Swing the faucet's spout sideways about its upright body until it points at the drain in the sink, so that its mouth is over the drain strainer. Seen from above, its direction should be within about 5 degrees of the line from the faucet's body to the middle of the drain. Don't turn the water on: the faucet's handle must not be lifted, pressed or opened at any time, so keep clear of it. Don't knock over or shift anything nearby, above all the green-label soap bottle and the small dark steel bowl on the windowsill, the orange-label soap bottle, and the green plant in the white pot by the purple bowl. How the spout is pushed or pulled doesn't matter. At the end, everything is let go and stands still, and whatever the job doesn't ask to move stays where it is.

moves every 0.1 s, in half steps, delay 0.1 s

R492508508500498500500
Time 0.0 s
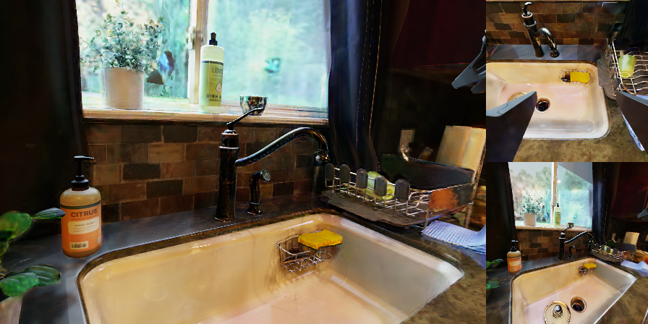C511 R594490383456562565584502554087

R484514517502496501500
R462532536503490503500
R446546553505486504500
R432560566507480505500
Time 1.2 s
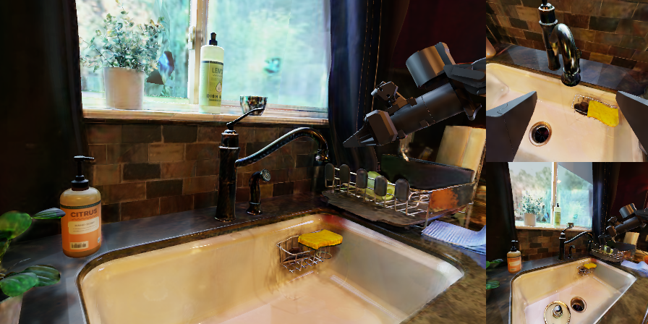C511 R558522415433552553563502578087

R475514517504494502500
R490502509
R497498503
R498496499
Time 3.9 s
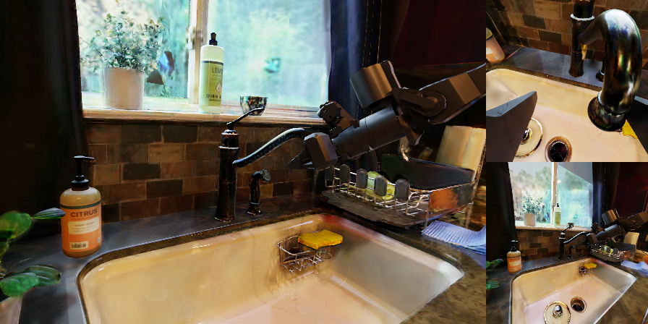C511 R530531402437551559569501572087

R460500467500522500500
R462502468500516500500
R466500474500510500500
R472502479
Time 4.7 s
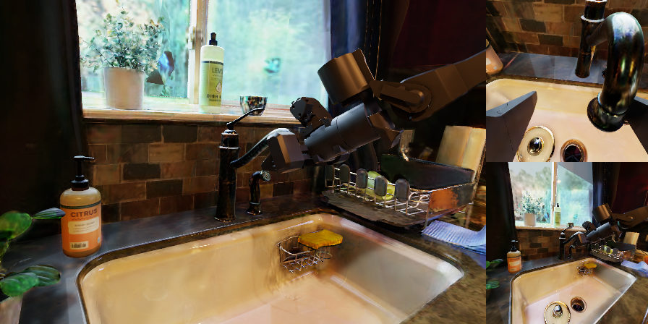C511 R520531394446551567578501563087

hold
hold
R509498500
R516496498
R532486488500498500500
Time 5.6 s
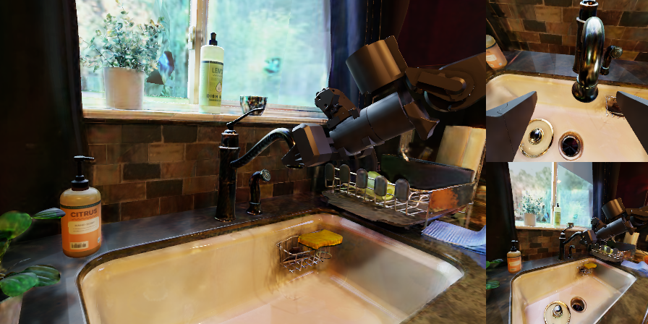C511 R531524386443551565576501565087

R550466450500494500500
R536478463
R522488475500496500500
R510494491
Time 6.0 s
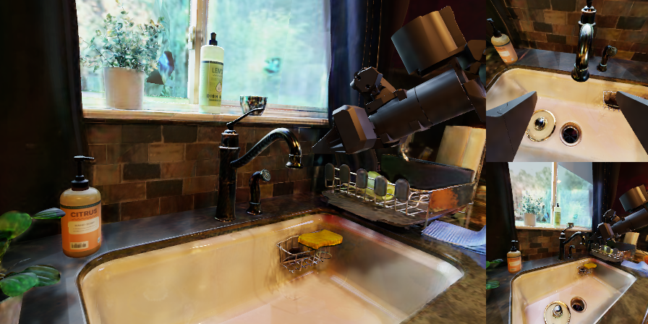C511 R538519378441551563573501568087

R503498497
hold
hold
hold
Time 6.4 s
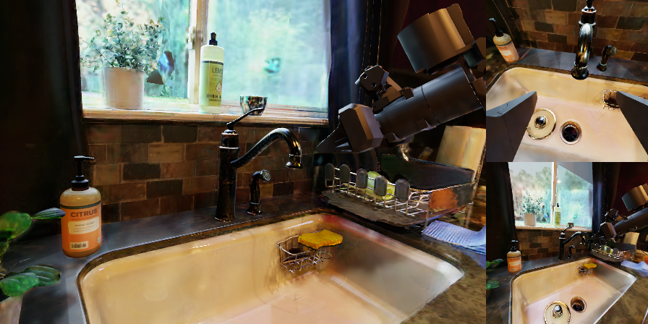C511 R539519378441551562573501568087

hold
hold
hold
hold
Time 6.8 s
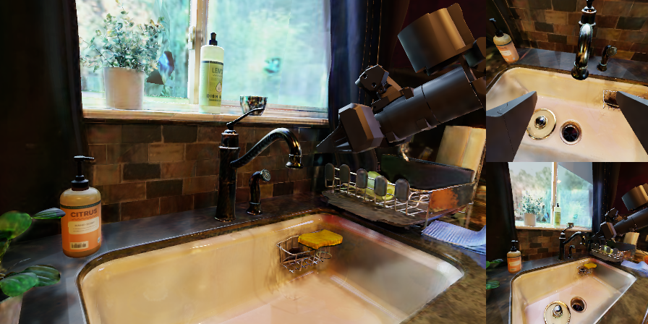C511 R539519378440551562573501568087

hold
hold
hold
hold
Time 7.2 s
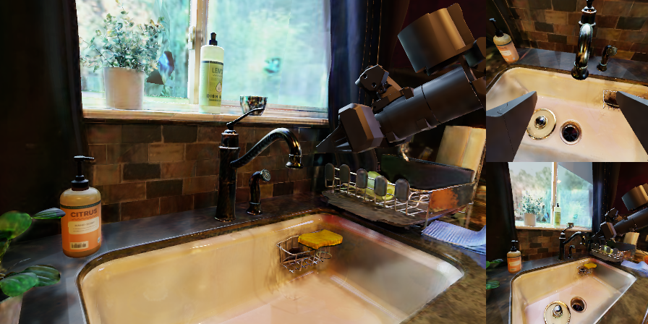C511 R539519378440551562573501568087

hold
hold
hold
hold
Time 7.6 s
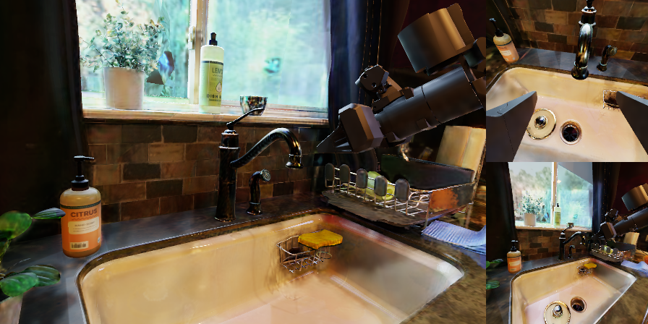C511 R539519378440551562573501568087

done
